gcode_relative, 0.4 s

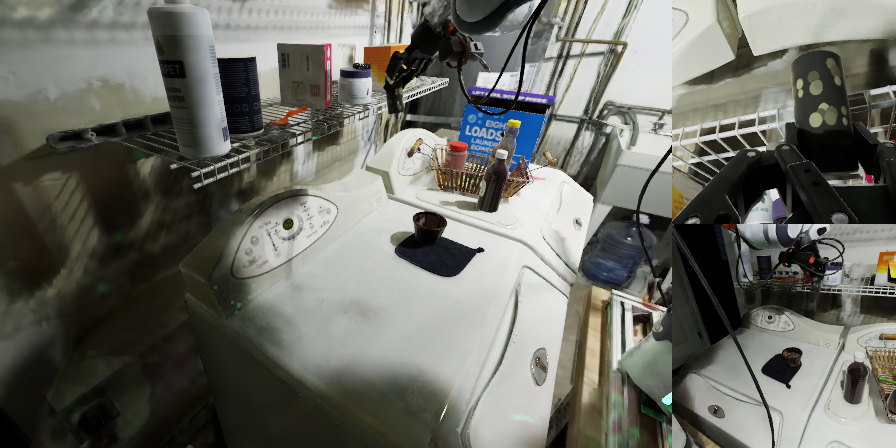R 683 -129 371, 55 -10 -83, 22 98 3, 41. Camera 287 661 505, 49 -69 -53, -80 -59 3

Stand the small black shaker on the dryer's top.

G91 G1 X-13.3 Y49.8 Z-30.5 A-0.6 B0.8 C-9.4 S1.2
